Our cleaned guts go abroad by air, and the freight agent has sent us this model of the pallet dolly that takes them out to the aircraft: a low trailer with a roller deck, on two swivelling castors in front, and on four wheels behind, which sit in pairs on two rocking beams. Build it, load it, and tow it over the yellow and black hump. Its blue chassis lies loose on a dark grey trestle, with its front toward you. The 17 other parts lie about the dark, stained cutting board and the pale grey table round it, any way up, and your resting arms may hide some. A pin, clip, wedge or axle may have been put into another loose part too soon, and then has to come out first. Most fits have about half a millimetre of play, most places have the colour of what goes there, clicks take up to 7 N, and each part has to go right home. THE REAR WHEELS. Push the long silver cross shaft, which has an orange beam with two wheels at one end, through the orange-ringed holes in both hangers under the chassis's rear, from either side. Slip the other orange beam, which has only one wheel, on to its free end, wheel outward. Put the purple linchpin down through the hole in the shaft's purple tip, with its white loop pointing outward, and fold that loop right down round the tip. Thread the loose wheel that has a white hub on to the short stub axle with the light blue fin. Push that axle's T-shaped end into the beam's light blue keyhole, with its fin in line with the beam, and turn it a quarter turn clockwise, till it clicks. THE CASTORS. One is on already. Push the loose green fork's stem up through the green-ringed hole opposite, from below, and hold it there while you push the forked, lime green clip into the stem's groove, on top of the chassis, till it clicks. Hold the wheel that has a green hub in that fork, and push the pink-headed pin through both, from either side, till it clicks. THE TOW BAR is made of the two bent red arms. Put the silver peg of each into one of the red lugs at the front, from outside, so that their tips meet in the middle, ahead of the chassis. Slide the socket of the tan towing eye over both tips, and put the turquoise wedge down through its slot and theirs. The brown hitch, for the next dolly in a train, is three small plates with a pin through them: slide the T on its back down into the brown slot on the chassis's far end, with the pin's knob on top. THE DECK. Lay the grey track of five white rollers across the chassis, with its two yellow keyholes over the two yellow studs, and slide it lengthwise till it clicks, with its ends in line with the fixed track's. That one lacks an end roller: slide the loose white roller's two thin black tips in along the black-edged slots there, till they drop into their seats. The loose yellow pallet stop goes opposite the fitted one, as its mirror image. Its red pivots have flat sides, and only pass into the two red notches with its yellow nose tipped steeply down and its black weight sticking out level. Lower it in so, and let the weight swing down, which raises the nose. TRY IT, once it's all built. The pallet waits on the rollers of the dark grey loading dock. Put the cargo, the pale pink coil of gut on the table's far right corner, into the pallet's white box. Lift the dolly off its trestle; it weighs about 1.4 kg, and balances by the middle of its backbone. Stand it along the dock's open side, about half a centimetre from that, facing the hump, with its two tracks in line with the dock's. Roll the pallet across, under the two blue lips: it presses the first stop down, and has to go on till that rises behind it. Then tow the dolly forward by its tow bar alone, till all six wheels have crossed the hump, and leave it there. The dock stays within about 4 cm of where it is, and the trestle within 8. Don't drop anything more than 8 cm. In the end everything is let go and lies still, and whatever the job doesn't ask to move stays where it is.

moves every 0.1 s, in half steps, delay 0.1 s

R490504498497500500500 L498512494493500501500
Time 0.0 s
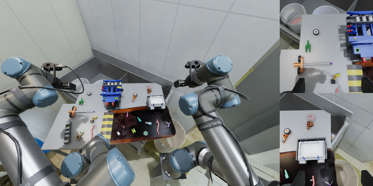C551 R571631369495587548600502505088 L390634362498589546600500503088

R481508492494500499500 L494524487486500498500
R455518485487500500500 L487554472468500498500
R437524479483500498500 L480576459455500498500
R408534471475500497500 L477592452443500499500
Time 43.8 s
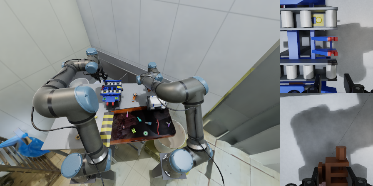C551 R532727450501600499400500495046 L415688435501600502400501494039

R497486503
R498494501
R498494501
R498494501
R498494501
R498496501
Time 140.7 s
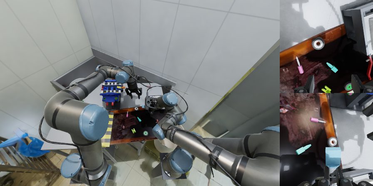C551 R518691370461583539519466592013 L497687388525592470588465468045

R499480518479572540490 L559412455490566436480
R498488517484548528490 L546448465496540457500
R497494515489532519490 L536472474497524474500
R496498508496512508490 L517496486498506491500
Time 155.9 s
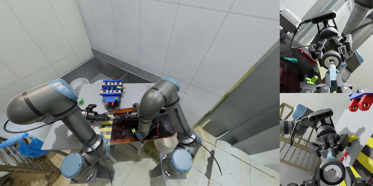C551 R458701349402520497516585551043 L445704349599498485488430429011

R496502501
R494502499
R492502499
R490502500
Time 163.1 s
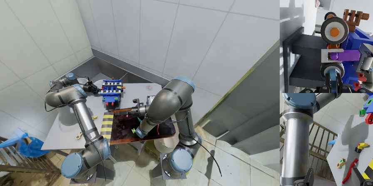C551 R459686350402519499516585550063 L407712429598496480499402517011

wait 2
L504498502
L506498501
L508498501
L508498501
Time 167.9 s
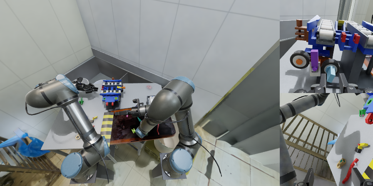C551 R459686350402519499516585550063 L398710430597525501505487401024

hold
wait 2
L485498494495502504500
L474496490491502505500
L447496479466504522500
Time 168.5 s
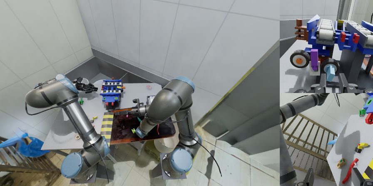C551 R459686350402519499516585550063 L396709429596527500504484401024

L431498471444506539500
L417504464425498563500
L420506464424488574500
L427510464428472583531
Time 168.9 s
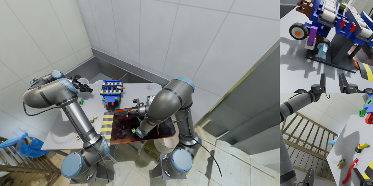C551 R459686350402519499516585550063 L383711423583554484517449416024

L431512465435462588531
L434512466449450590529
L437514469457442591516
L438518468470432588500
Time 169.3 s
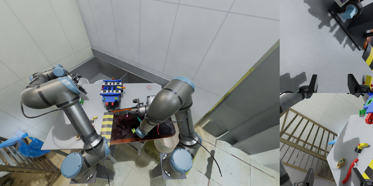C551 R459686350402519499516585550063 L371713418553582477562444444053

L439520469479428589500
L442524469493430577500
L447524473498436568500
L460524479504456543500
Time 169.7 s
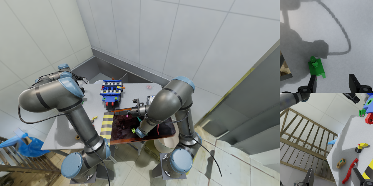C551 R459686350402519499516585550063 L359719411510598482599489491055

L472522484503472526500
L487512493503490510500
L495504497501496504500
hold
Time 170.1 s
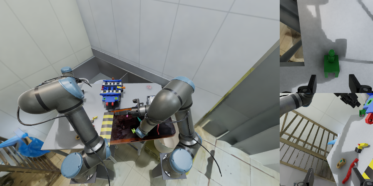C551 R459686350402519499516585550063 L355722409500599484600500503055

hold
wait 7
L500510497
L500522497
L501540494498498501500
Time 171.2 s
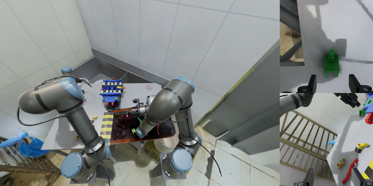C551 R459686350402519499516585550063 L355722409500599484600500502055

L499554493
L500554490
L499546493
L498530494
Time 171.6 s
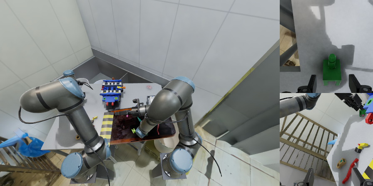C551 R459686350402519499516585550063 L356730408500599484600501503055

L497520497
L497510497
L497506497
L497504497499500498460
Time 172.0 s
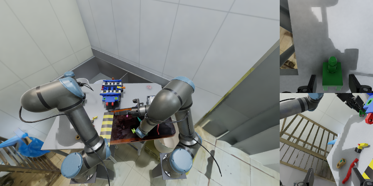C551 R459686350402519499516585550063 L356733408500599484600501503055

L499504498499500498460
L499504498499500498460
L500502500500500500463
L500502500500500500468
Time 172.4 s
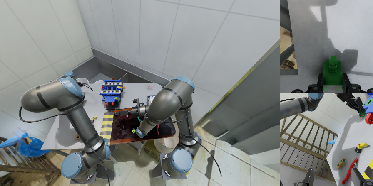C551 R459686350402519499516585550063 L355733408500599483600500503032

L500502500500500500468
L500502500500500500468
hold
L500492500
L500482497
L500458497
L498438501
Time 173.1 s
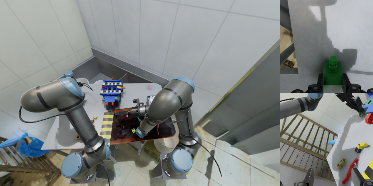C551 R459686350402519499516585550063 L356731407501599483600500503032

L497442503
L498458501
L498478501
L498488501
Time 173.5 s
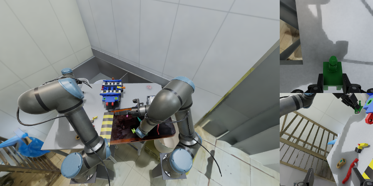C551 R459686350402519499516585550063 L355723407500599483600500503032

L498494501
L500496500
L500496500
L500496500
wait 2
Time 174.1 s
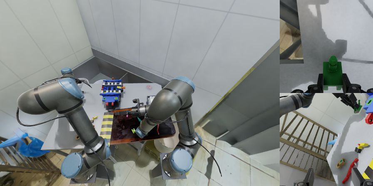C551 R459686350402519499516585550063 L355722408500599484600500503032

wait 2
R513500497499500498500
R523500494
R557508485499502483500
R581516479499506470500
R600528471502506452500
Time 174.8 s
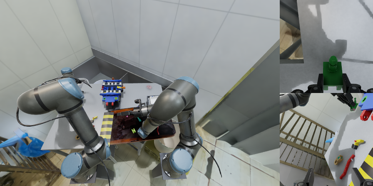C551 R465687348403526499522584549063 L355722408500599484600500503032

R599538470503504443500
R595544468507498435504
R562530478506498457500
R564534477508494453500
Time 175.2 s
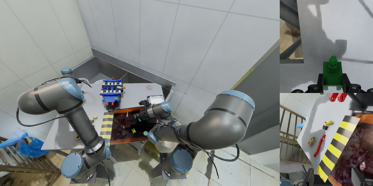C551 R484695342421561502553568551067 L355722408500599484600500503032

R574550474508486440500
R568540473509484444500
R577550471511478434500
R591568466514470425500
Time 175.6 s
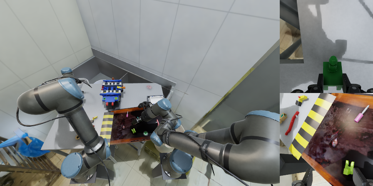C551 R496704338446584500568544558067 L355722408500599484600500503032

R611584460517456407500
R592582467511460427500
R574574474506466444500
R546556484503480472500
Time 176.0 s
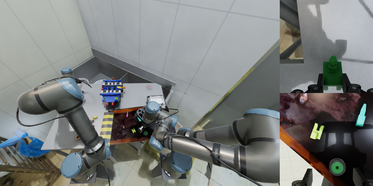C551 R513717332490599500565507576067 L355722408500599484600500503032

R530542489503490485500
R512520496
R503508497
hold
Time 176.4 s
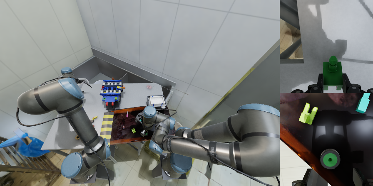C551 R518724330500600501560500580067 L355722408500599484600500503032

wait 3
R497510500
R496522501
R496542501
R496554501
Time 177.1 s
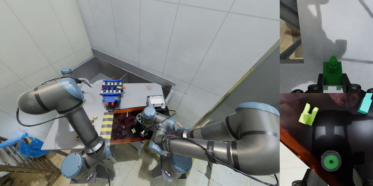C551 R517728330499600501560500580067 L355722408500599484600500503032

R497552500
R499544498
R500526500
R500518500
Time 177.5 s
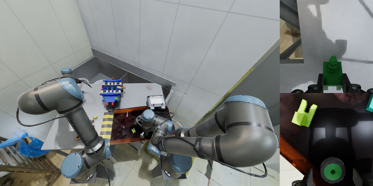C551 R517735330500600501560500580067 L355722408500599483600500503032

R500506500
hold
R500500500498498501460
R500500500498498501460
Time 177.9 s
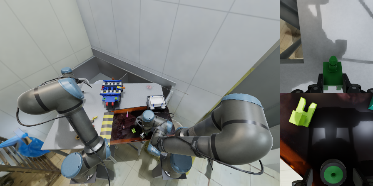C551 R517737330500600501560500580066 L355722408500599483600500503032

R500500500500498500460
R500500500500500500460
R500500500500500500460
R500500500500500500460
